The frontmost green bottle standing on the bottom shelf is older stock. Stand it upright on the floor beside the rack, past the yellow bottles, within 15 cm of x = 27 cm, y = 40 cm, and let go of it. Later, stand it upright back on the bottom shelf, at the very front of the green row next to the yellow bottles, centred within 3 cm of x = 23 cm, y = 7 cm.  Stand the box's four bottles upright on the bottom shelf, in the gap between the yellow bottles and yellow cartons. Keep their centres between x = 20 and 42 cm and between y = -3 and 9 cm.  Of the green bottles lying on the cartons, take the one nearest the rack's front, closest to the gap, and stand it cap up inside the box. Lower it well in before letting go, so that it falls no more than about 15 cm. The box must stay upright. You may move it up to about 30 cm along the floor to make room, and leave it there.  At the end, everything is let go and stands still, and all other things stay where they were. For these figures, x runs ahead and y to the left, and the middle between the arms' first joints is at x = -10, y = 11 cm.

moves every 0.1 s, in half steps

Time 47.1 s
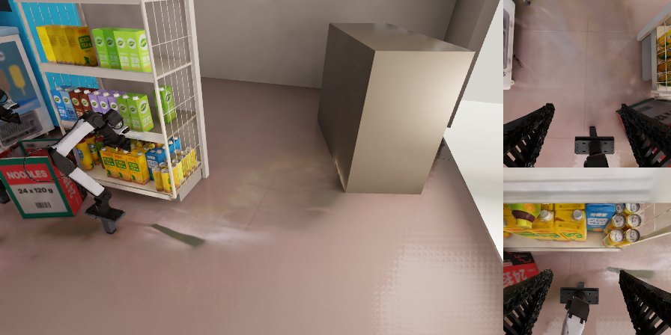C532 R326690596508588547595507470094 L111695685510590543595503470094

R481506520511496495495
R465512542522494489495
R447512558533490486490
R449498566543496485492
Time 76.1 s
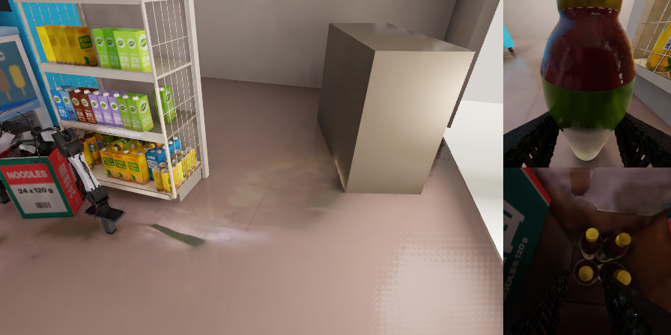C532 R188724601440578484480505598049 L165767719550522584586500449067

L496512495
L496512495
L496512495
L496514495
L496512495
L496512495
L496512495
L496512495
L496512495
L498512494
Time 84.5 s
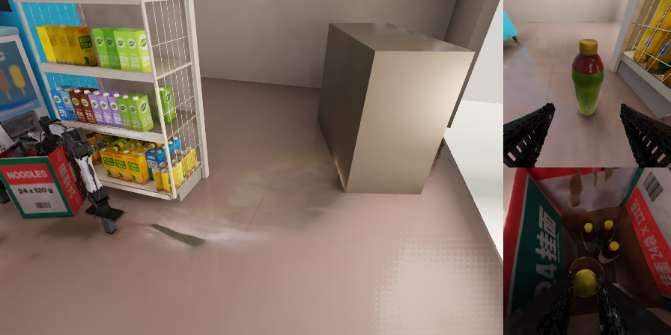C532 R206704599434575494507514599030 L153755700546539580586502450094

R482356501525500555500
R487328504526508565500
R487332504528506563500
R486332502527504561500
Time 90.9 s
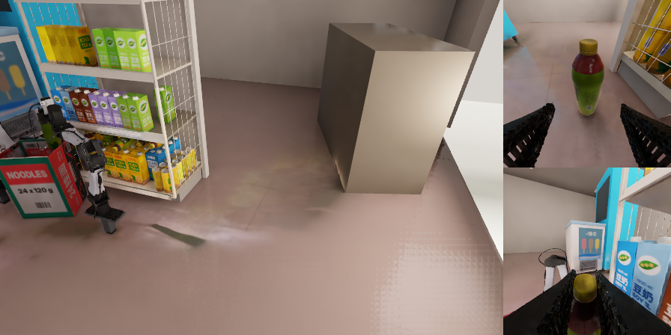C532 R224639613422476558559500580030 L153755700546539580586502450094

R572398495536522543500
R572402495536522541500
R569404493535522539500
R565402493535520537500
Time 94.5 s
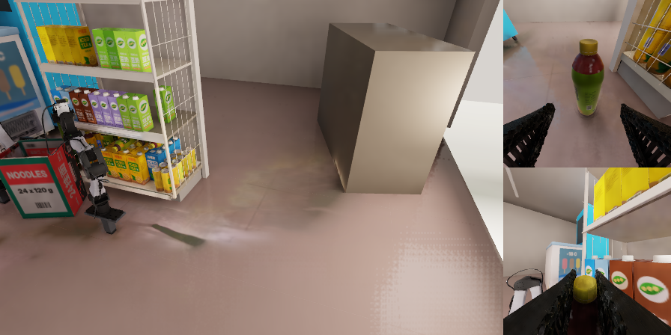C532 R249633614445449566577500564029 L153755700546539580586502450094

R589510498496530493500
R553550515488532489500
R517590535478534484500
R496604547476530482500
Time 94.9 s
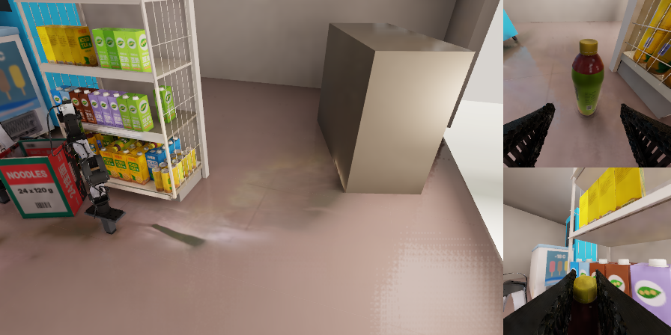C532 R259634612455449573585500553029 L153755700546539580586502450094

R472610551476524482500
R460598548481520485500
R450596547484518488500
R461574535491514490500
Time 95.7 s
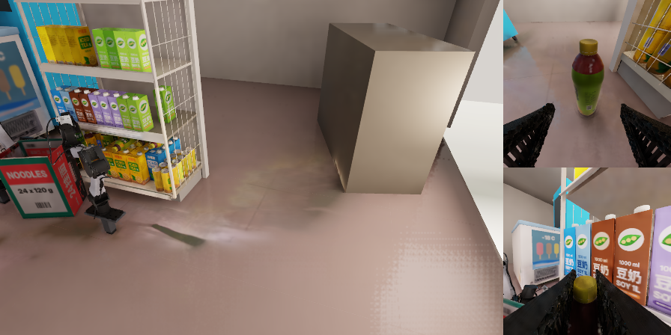C532 R248657623462464585591500541029 L153755700546539580586502450094

R485576527493518492500
R494580527494520494500
R497588530494524494500
R493578525493518492500
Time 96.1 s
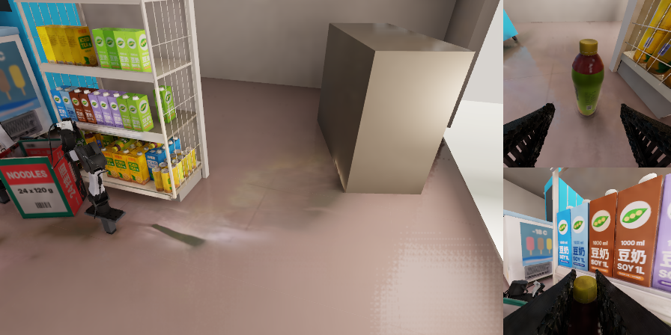C532 R247668627469467589594500533029 L153755700546539580586502450094

R491584524491516490500
R491584519489516493500
R490594522489516493500
R489586518489512491500
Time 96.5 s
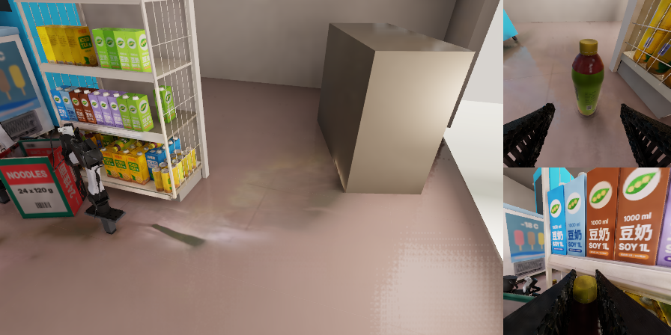C532 R246678631475470592597501526029 L153755700546539580586502450094

R488592522486512488500
R487592527486512490500
R483600532486514490500
R483588526486510490500
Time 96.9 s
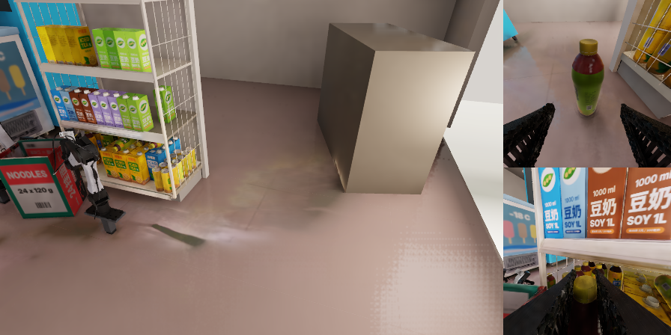C532 R244689635480475595598500520029 L153755700546539580586502450094

R490584536487512491500
R498576547490516495500
R500578561493518496500
R499560551492514494500
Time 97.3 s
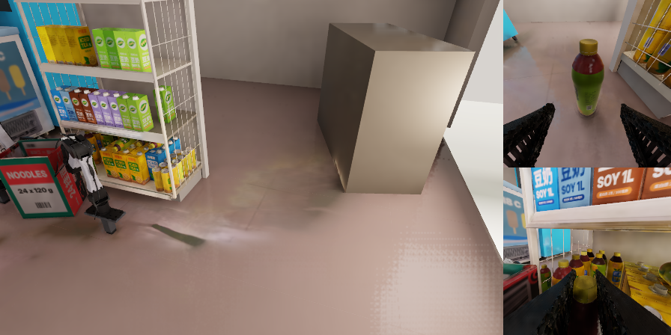C532 R242701642485480597599497515029 L153755700546539580586502450094

R510540560495518497500
R516524566500522500500
R513522569502520501500
R519532574499522496500
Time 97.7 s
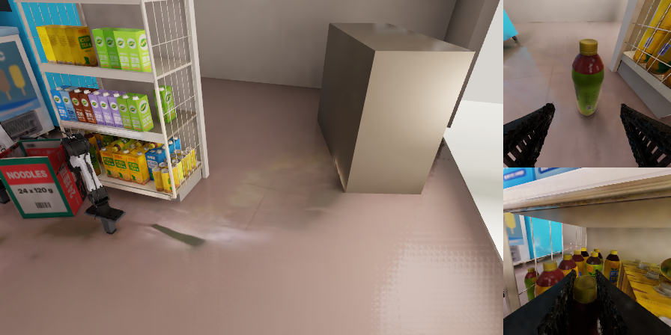C532 R244703651494479598600500506029 L153755700546539580586502450094

R522536573498522492500
R525532574498524492500
R526526571498524492500
R528528565497522490500
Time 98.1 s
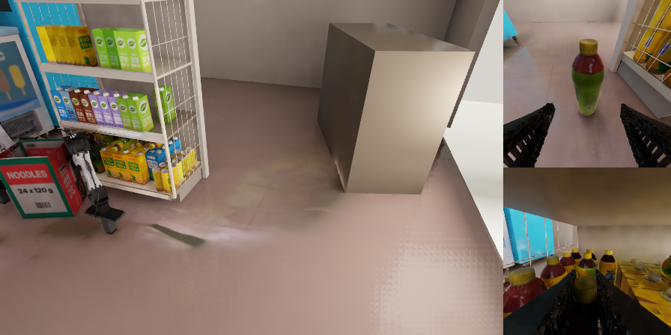C532 R247704662505477597600501495029 L153755700546539580586502450094

R529528560495522489500
R529528560495522489500
R529528560495522489500
R531528560492522488500
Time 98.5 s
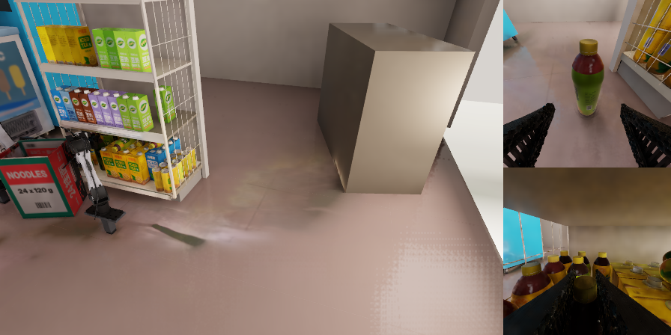C532 R252705671515475596599502485029 L153755700546539580586502450094

R530526558492522488500
R535526558490524486500
R535526560488524487500
R536524562486526488500
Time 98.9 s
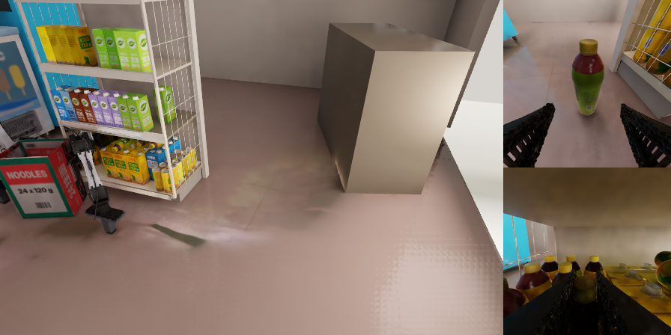C532 R258703679527473592596504473029 L153755700546539580586502450094

R535526558485524486500
R527532552483520484500
R520538544478516484500
R513540542478512484500
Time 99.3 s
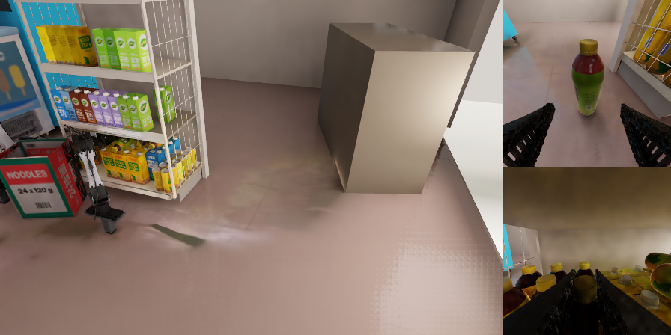C532 R264701684538472588592506462029 L153755700546539580586502450094

R506538540479510486500
R502538539478506484500
R499542536476504484500
R495548531476502484500
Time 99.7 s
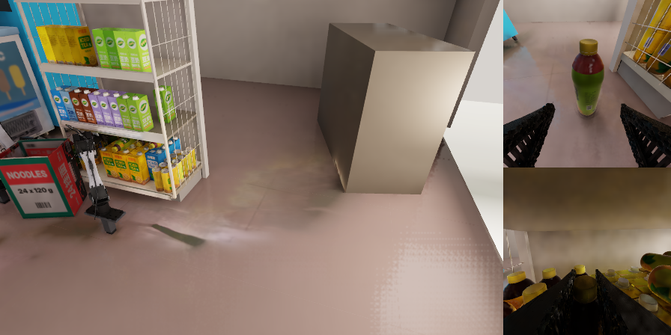C532 R267699686543471586590508457029 L153755700546539580586502450094

R490554528475500487500
R487560525477498486500
R487564525479496486500
R485560526479496486500
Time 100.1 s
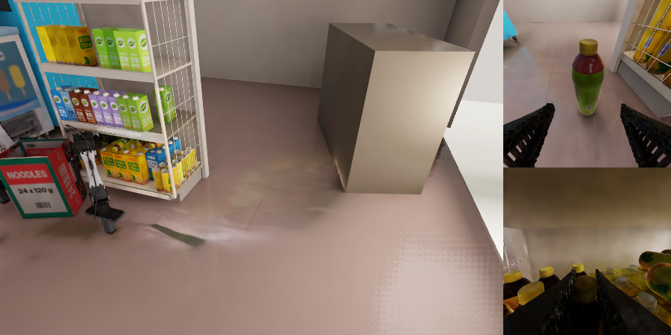C532 R268701686544472585590507456029 L153755700546539580586502450094

R486554523481496487500
R488546521481496487500
R488540521484494488500
R488538521484494488500
R488538521484494488500
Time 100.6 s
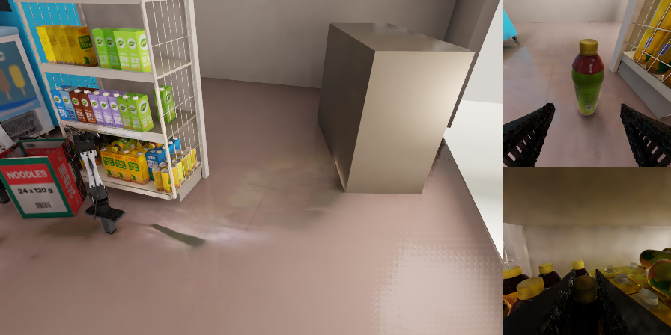C532 R267703686544473586590507456029 L153755700546539580586502450094

R487538519484496488500
R487534519484496488500
R488528516486496490500
R491524513486496490500
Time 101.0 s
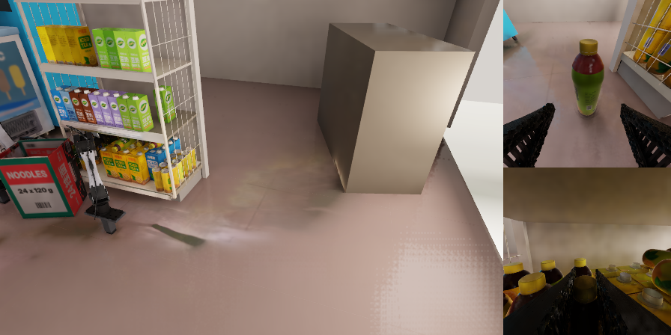C532 R266704687542474587591504458029 L153755700546539580586502450094

R495524510487498491500
R498524507488500493500
R502524506490504495500
R505522503491504497500
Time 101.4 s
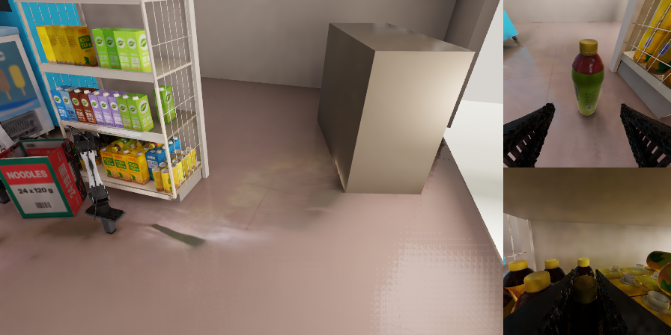C532 R265705688539474588591502460029 L153755700546539580586502450094

R505522503491504497500
R506522500491504499500
R504522501491504499500
R504522501491504499500
R504522501491504499500
R504520501493504498500
R504520501493504498500
R504520501493504498500
R504520501493504498500
R504518501493504498500
R504518501493502498500
R504510499493502498520
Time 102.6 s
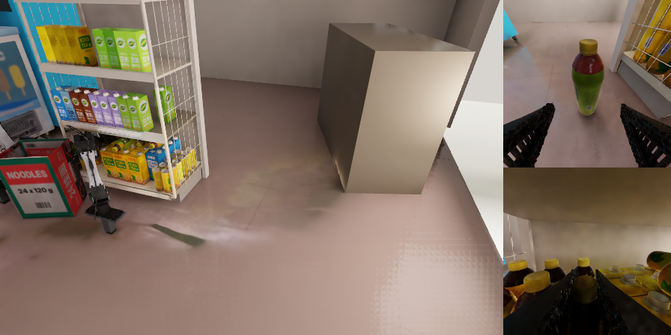C532 R265705689540475588591502459033 L153755700546539580586502450094

R504504499493502498520
R502496499495502497513
R499480496
R482484474501494504500
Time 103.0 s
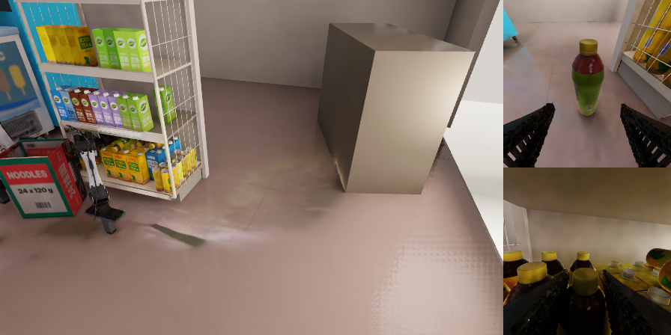C532 R266708690541479589591497458049 L153755700546539580586502450094

R463492455500486506500
R450498434496480507500
R440504420492474509500
R431512419490470509500
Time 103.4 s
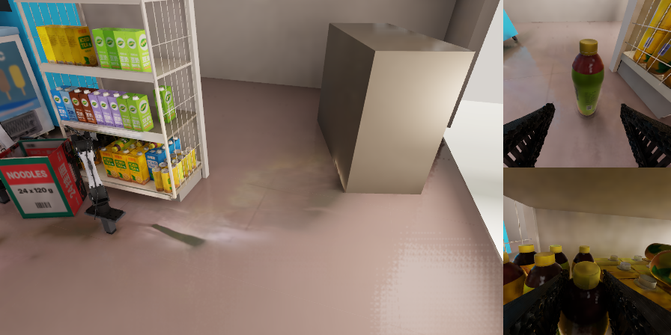C532 R262710681535484592593499464050 L153755700546539580586502450094

R432514416488468508500
R436518415485466507500
R439520412483466505500
R451514436489472504500
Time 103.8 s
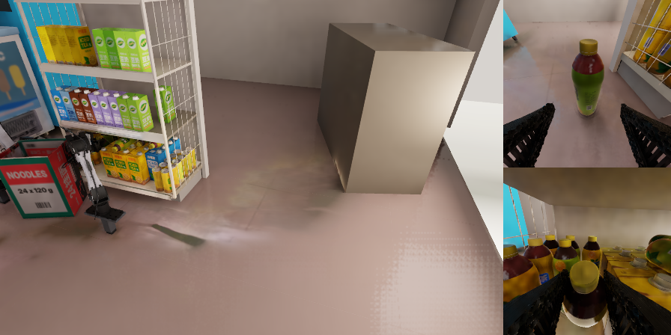C532 R255713668524492597597500476051 L153755700546539580586502450094

R455502434489470504500
R457492429487468504500
R457484415485464507500
R450456411484460509500
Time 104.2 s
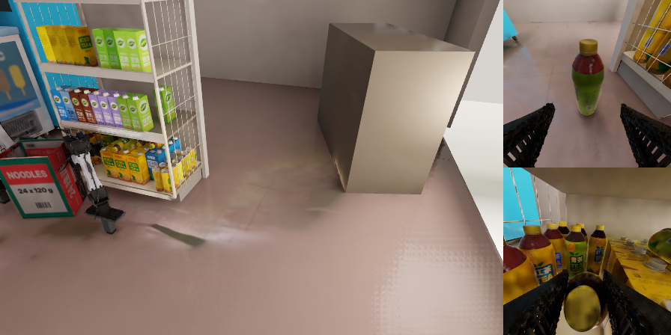C532 R251717657513504599599496488050 L153755700546539580586502450094

R448430411485456511500
R453406420483456514500
R458406425480454510500
R455414430475452506500
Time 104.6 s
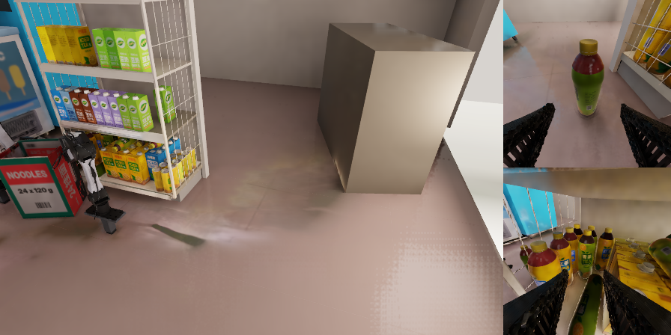C532 R248706646496515599600499504050 L153755700546539580586502450094

R449408436471450503500
R434402436471448503500
R424404431471448503500
R409430434473452500500
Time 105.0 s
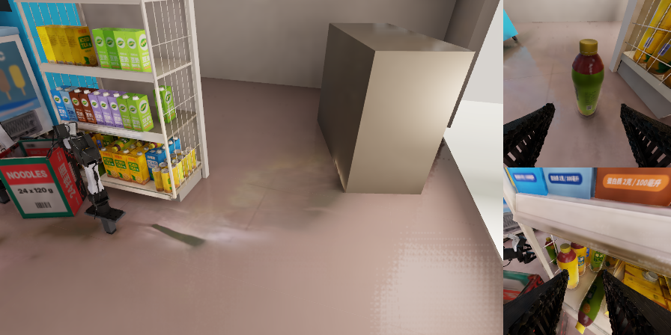C532 R241693640478530593597500523050 L153755700546539580586502450094

R399452437475456499500
R396466442477460501500
R391484452479464498500
R390492454481466500500
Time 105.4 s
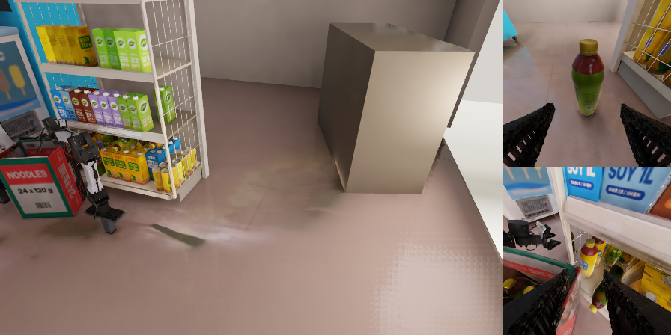C532 R228691633466544583592499538050 L153755700546539580586502450094

R388488457486470502500
R410478465492476507500
R410480465492476509500
R408486466490476509500
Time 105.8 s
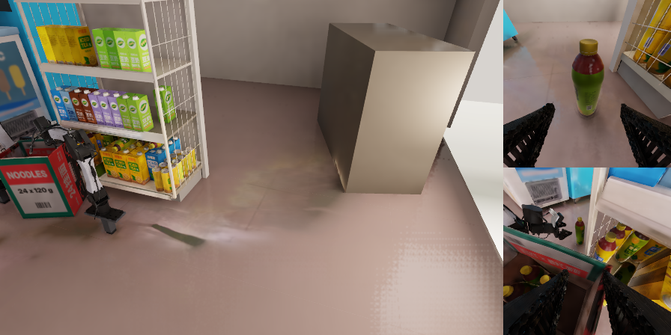C532 R217694629462553575589498546050 L153755700546539580586502450094

R395492463490474507500
R410488467492476509500
R419502466492478509500
R423512467490478509500
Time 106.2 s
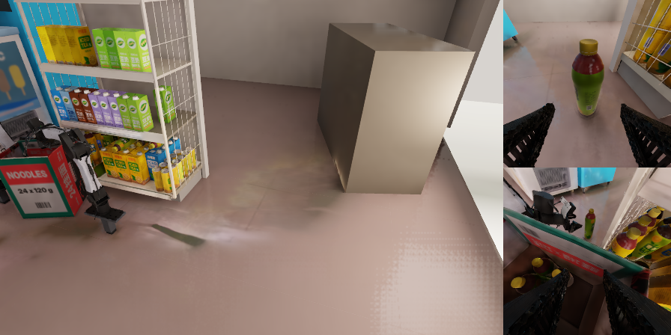C532 R208700626459561568585499552050 L153755700546539580586502450094

R412522466490476507500
R422510472493478511500
R427516472493478511500
R431518473493478511500
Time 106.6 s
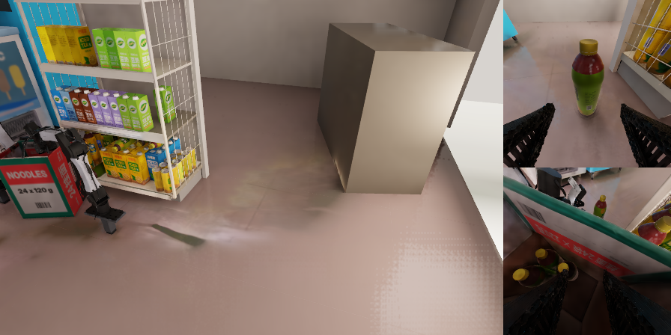C532 R202709623458568561582499557050 L153755700546539580586502450094

R427530472493478511500
R430526476493478511500
R432522477495480512500
R436514482498482513500
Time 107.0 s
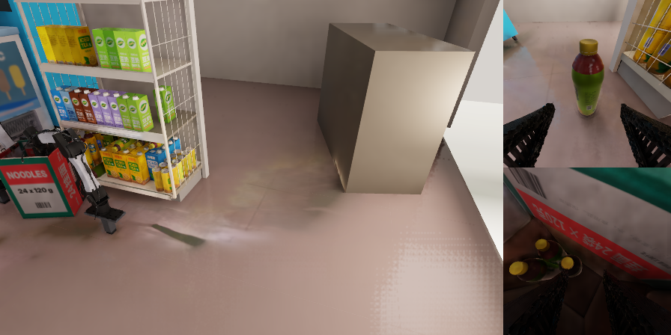C532 R198718621459573554579499561050 L153755700546539580586502450094

R436512484500482515500
R437510486500482515500
R439504485503482516500
R441500487503484516500
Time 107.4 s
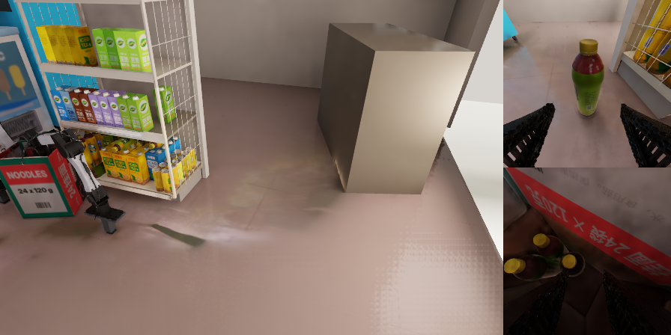C532 R196723621459576551578500563050 L153755700546539580586502450094

R444496488503484518500
R446498487505484515500
R446498487505484515500
R446500487505484515500
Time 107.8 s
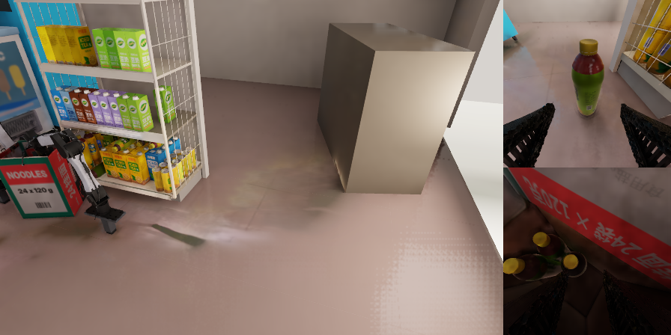C532 R195725621459577549577501564050 L153755700546539580586502450094

R448496487505484515500
R450492486505486515500
R450486488507486515500
R452484488507486517500
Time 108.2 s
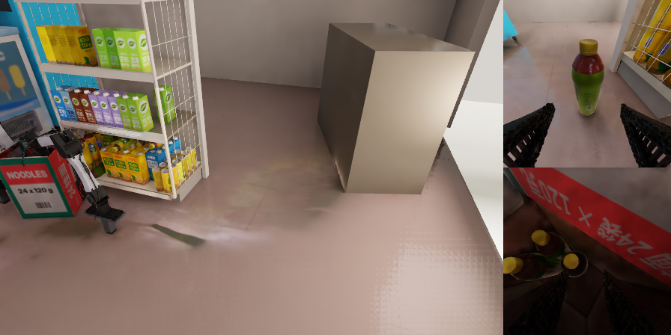C532 R195726621459577548577501564050 L153755700546539580586502450094

R453482489507486517500
R453480489507486517500
R458480492507488515500
R466482498506492513500
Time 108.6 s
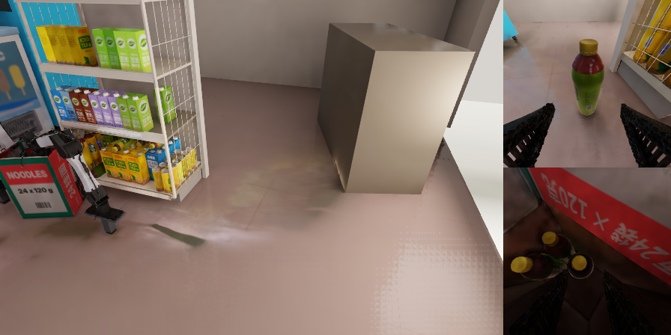C532 R191726619454575547574503568050 L153755700546539580586502450094

R476486503504496511500
R485490507502500508500
R493494504
R499496504
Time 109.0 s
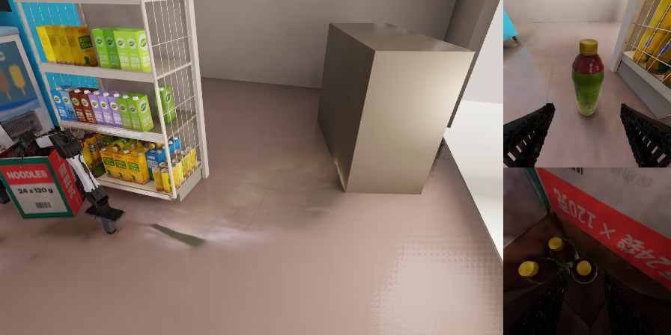C532 R189725619450573547572505569050 L153755700546539580586502450094

R501498502
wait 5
R498504486494492495500
R493510471490482488500
R490532480490482488500
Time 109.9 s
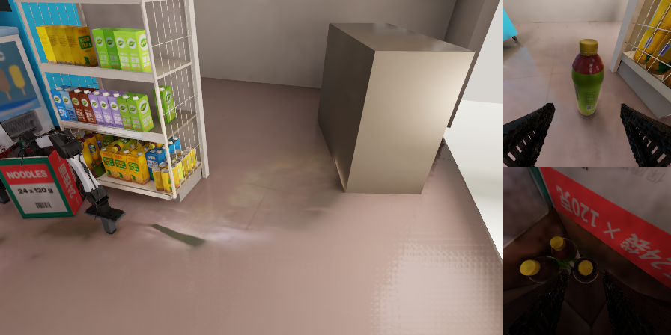C532 R188726618450574545571505570050 L153755700546539580586502450094

R487544491493486492500
R490548503496490493500
R490542509497494497500
R495528510
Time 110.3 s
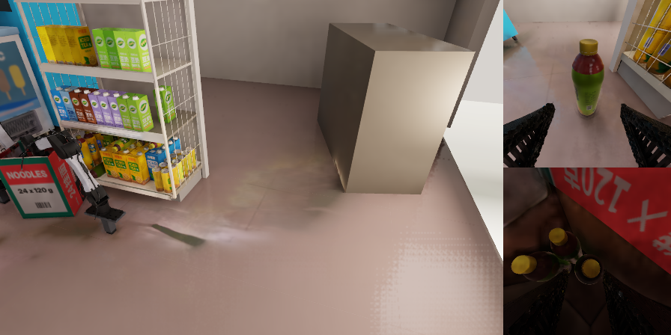C532 R186732617451577541568505573050 L153755700546539580586502450094

R497524511
R499522511501498502500
R498524513
R501526516
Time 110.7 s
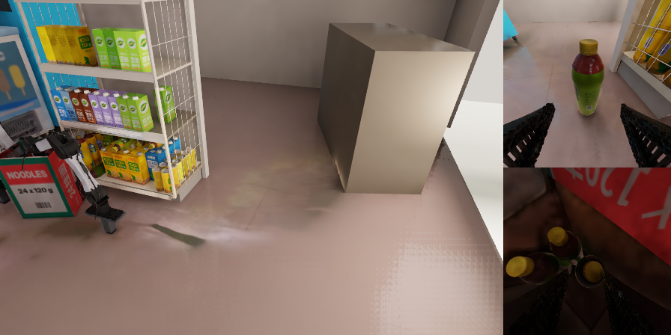C532 R184734618450576540567505574050 L153755700546539580586502450094

R501526518502500499500
R503526518
R502526514
R504518513
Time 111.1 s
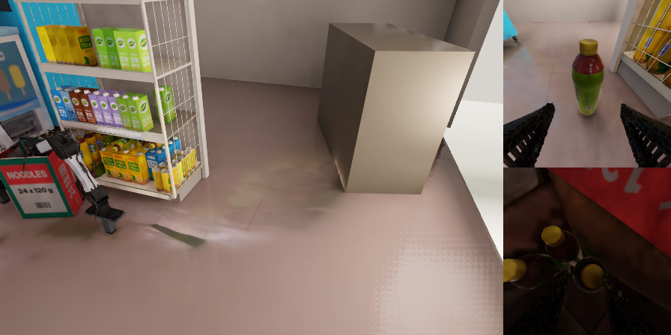C532 R184737619450576541567505574050 L153755700546539580586502450094

R506512513
R507508510
R507508510
R507508508
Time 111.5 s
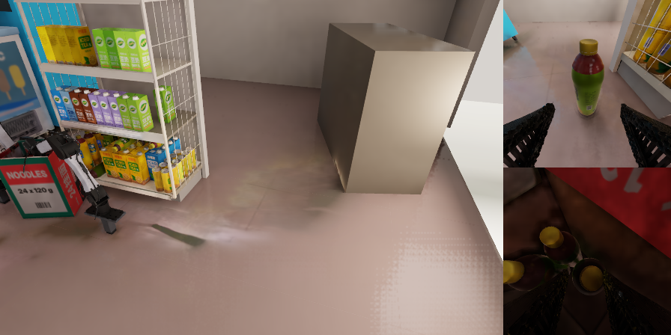C532 R184738620449576541567505574050 L153755700546539580586502450094

R506508506
R505506503
R502504499
hold
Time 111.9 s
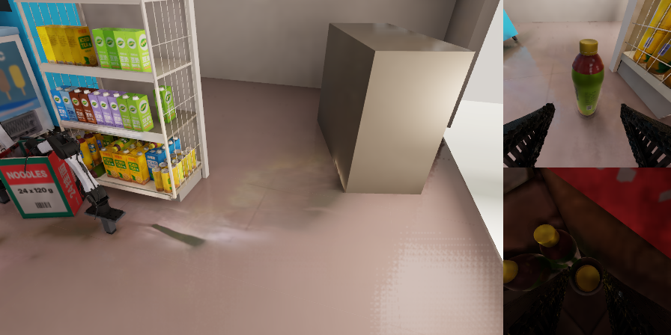C532 R185738620450576541567504574050 L153755700546539580586502450094

hold
hold
R500500500501502502495
R500500500501502502495
R500500500501502502490
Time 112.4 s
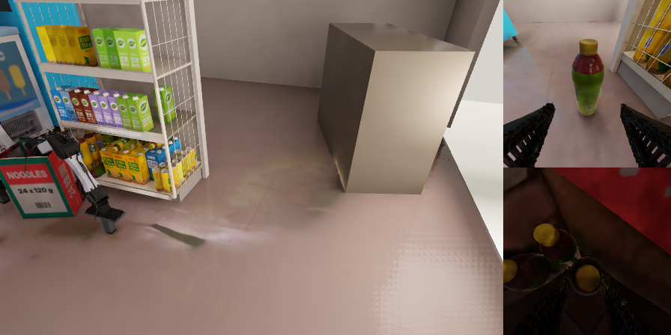C532 R185739620450576541567505574044 L153755700546539580586502450094

R500498500501502502490
R498496501501502502490
R500496500500500500490
R500498500500500500490
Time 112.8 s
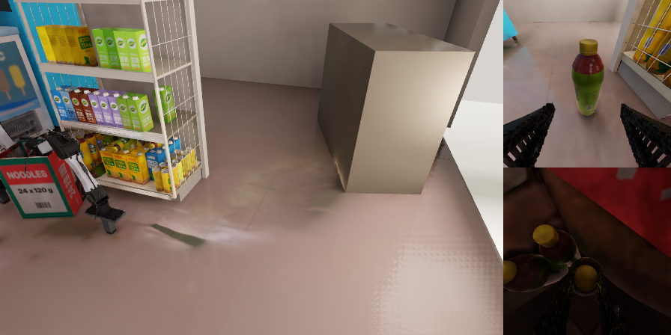C532 R185739621449576541567505574031 L153755700546539580586502450094

R499498498500500500490
R499498498500500500490
R501500498500500500495
R502498499500500500495
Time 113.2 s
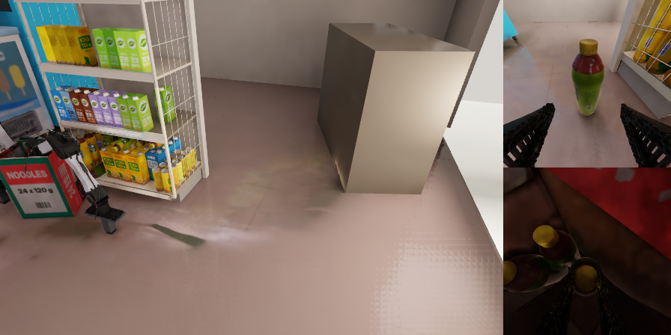C532 R185739621449576542567505574030 L153755700546539580586502450094

R504480493500500500495
R508460485501498502505
R514428477503496503500
R522398470504496505500
R534356460510494512500
